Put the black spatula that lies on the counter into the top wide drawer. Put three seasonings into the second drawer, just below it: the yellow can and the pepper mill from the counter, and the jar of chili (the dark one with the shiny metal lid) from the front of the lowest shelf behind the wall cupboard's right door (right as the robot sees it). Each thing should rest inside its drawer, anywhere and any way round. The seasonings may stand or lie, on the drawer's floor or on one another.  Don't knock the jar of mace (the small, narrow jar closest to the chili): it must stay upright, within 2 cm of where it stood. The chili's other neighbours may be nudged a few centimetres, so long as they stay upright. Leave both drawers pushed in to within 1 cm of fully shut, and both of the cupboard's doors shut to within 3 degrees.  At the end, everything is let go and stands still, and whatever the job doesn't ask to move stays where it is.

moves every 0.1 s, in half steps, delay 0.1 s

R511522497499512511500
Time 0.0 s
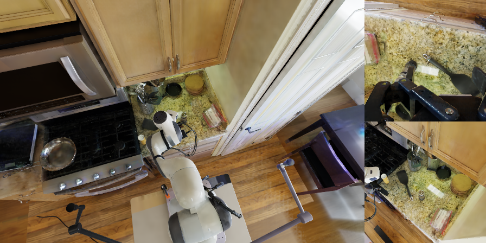C564 R491769360515597519410521462087e519673238

R521544495497524519500
R531562493497536528492
R536572496497542532492
R538576497498544535488
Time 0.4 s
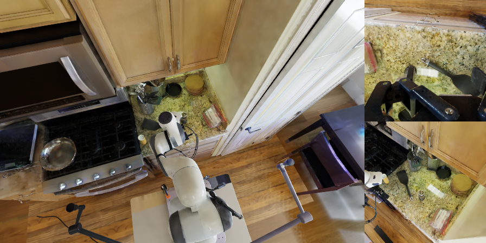C564 R494774359509598516405513471082e519673239

R538574497498544535495
R536574496498546535492
R535572498498546535500
R533572497498546535492
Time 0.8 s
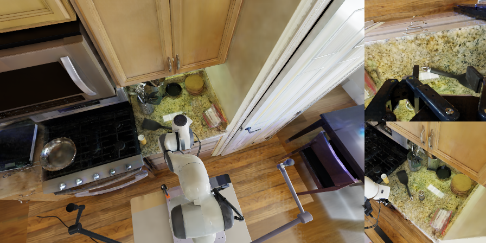C564 R500786358495599513400496491072e521673242

R535572498498546535500
R535574498498544535492
R535574498498540533500
R534574500498540533492
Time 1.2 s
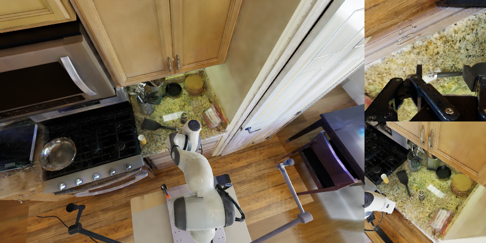C564 R505796356481597514404479516063e522672247

R534574500497538532500
R534574500497538532492
R538574502498538530500
R539576503499540529492
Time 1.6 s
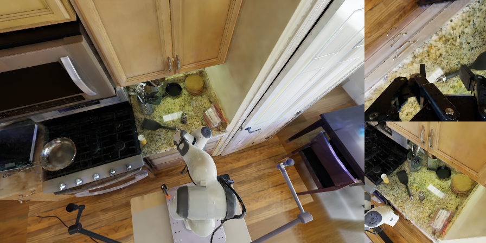C564 R510807355466593517415463536054e524672255

R541578503497540528500
R543578504497540528492
R544578507497538528500
R541576512498538530493
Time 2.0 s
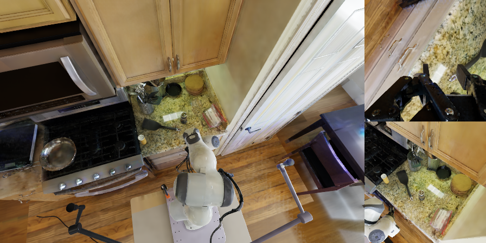C564 R515818353456587523432451554046e523673266

R542576515498538530500
R544572516499536529492
R544566516499532524495
R539556516501528521500
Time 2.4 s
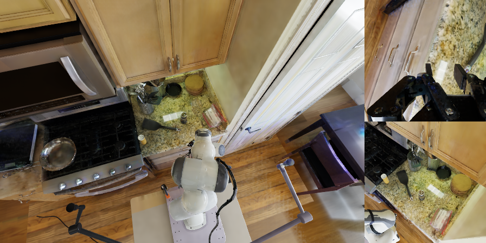C564 R520828351449580531453443567037e520676279

R529540518502518514500
R523532517501514512500
R520524517502514510500
R518522516503514511500
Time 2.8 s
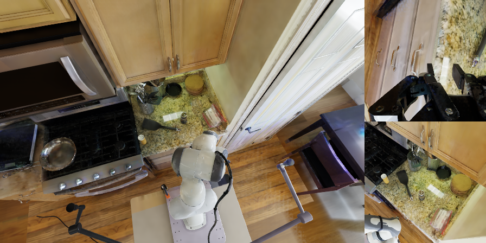C564 R523834351446577535464442573035e519680289

R519520515503512511500
R519520512503512511500
R520520513504512509500
R519520512504512509500
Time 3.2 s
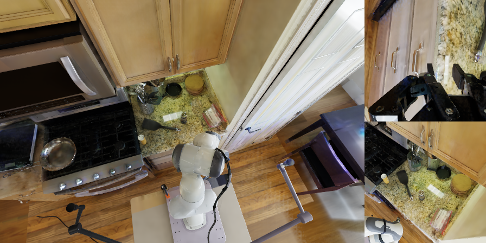C564 R524837352444574537472441575035e520683294

R516516513503508506500
R511510513504506505500
R509506514505504503500
R506502514
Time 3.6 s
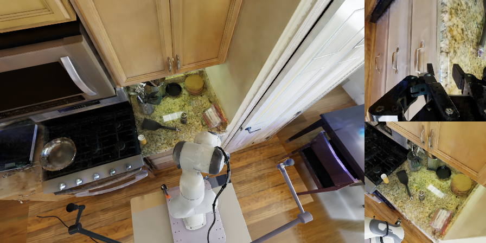C564 R526839351444573539476440577035e520685297

R507500513
R507498513
R506500510
R505500507
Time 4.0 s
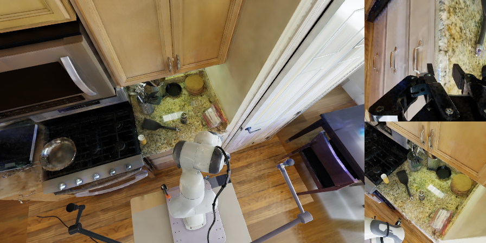C564 R526839353444572541477439576035e520685297

hold
hold
hold
hold
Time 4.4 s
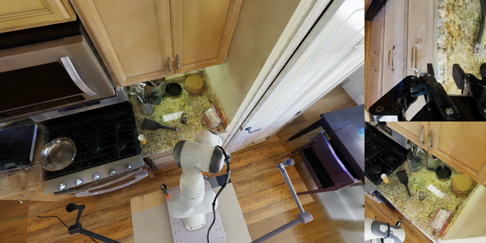C564 R527839353444571542478438575035e521686299

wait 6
R493528501505498503500
R485558503510494507500
R480586503513492509500
R488584501510494507500
R490594502510492507509
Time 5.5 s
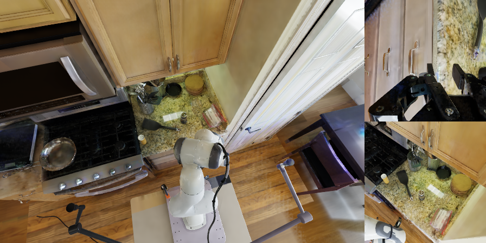C564 R524844354440567545479433571035e521691304

R487596507513492509509
R484600510514492512507
R489582508511494508500
R489588508513492509505
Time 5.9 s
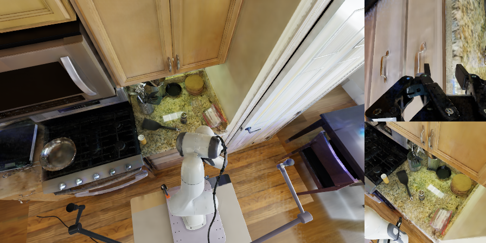C564 R521856354436560547480428566044e523703317

R485588512517492511505
R480594517519492512505
R478596525525492513500
R474596532529494513500
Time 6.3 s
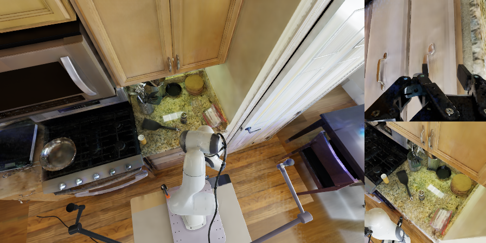C564 R517867356431553550482421559050e527718325

R479578536522494509488
R485562537512496506488
R492542537505496503478
R495524536502498501487
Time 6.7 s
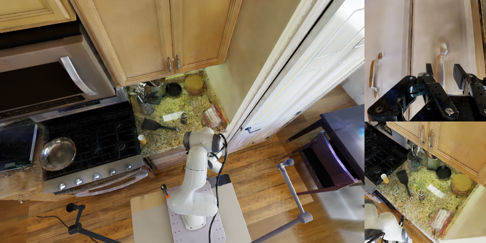C564 R514878361428544554485415550038e532732331

R498512526500498500488
R501506512
R503506504
R503506499
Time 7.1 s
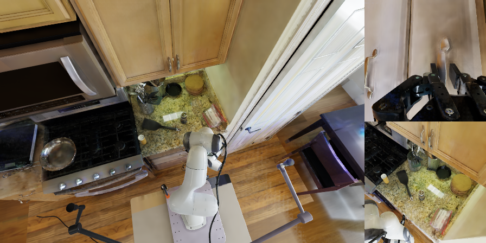C564 R513880365427542554485413548025e532735331

R504506497496500500474
R504504497496500500474
R504504497496500500476
R504504497496500500486
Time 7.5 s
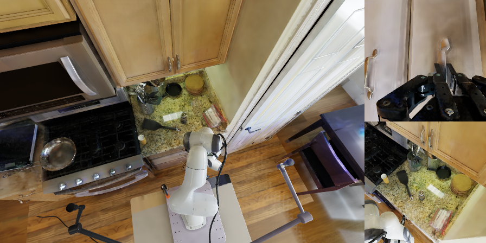C564 R513880365427542554485413548014e532736331

R511506470484500496486
R520506440470498493486
R528506413459496488490
R537506386452494484490
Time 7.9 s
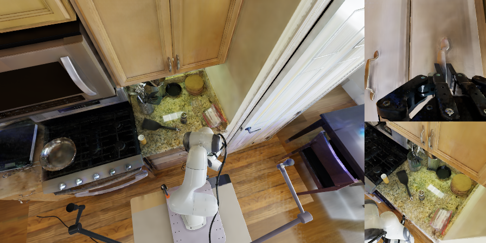C564 R513880364427544553487416552013e531734331

R537506386456494484490
R534506396464494486490
R526506421476496490514
R519506442484496492506
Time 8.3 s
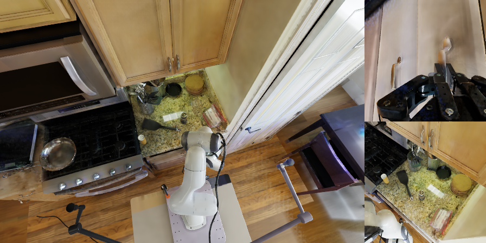C564 R516880354429555544483426565012e529729330

R514504460488496494507
R509500471491494495500
R510492460493494496500
R513486450493494496500
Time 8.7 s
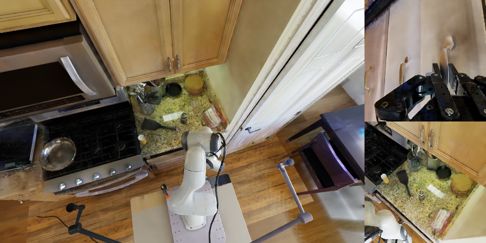C564 R518881351430557542482428567019e529728330

R519474447493494496500
R524464449495496497500
R544440471495504488516
R561418496492512480516
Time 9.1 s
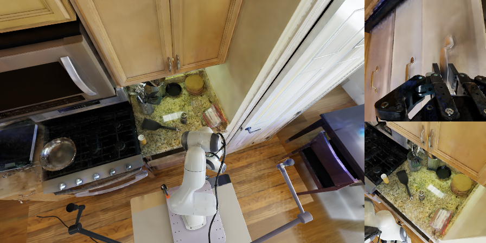C564 R521880347431560540480430569020e529726329

R575404517492516476526
R576394535493518474517
R573412545497514480515
R569434545498512486506
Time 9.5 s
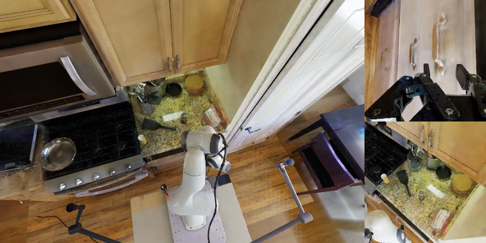C564 R535872349442570542477436574046e528716325

R560458536499508493505
R565478532498504495500
R567490535498502495500
R567494540498502495500
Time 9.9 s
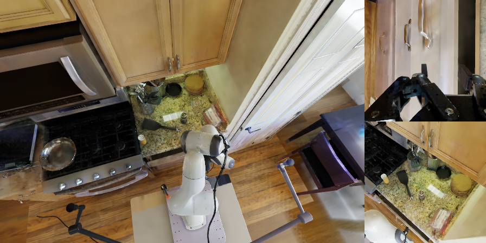C564 R545866355450574545478438576052e528710321

R551498531
R543502525499498497507
R537506519498498499507
R534506518498498499506
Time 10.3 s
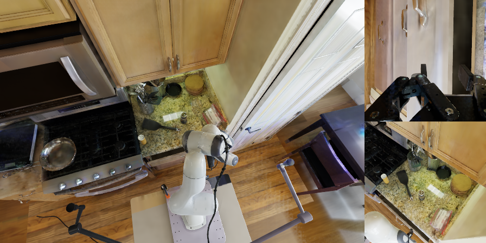C564 R554865360453575546478439576059e530711322

R532504517
R527504514
R523502512
R519502510500498500500
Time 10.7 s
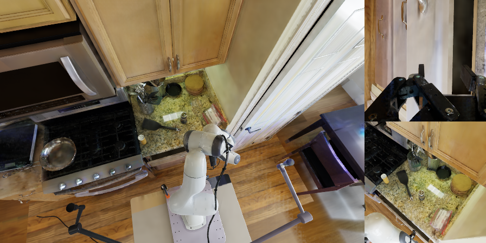C564 R559866362454576546478440577059e531712322

R517502511
R515502510
R513502509
R509500505
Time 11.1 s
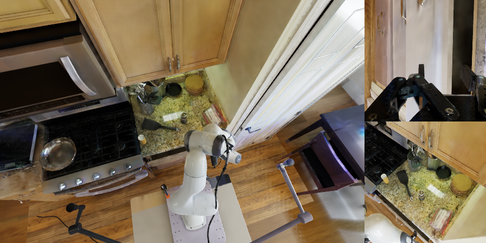C564 R561866364455576547478440577059e532713323

R505500503
hold
hold
R490514511
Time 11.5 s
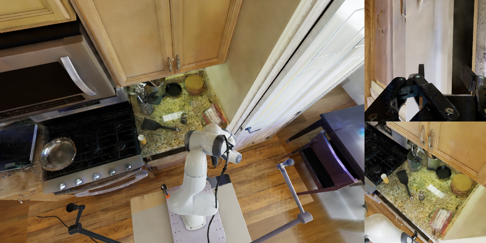C564 R562866364455576547478440577059e532714323

R481530519
R474540525
R469546529
R471548530
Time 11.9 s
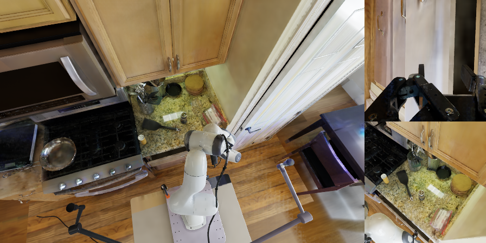C564 R560869366454576545477440577059e532716324

R473548533
R487534516
R498522499
R512508464488502498500
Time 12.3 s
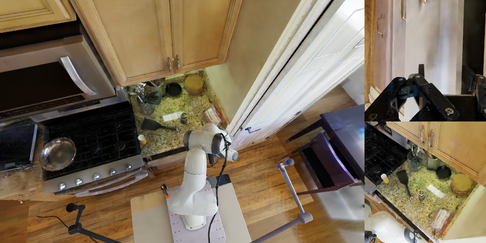C564 R557875368453576544476441577059e531720326

R521498439473502495500
R521494439472500497500
R527492415463498494500
R531490399456496493500
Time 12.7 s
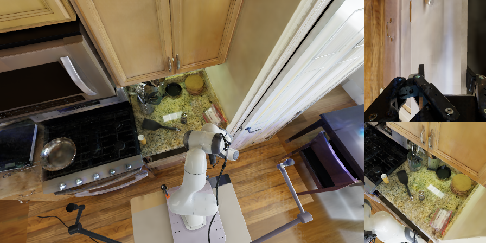C564 R558875364453580537477448582059e531720326

R526492407463498494500
R528490399459498492500
R525488391455498495500
R519488408462498496500
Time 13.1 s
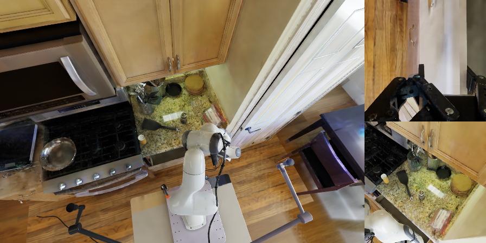C564 R562875353454586521475465590059e529719326

R520488406462496496500
R516488409463496497500
R514488413463496497500
R509490430472498497500
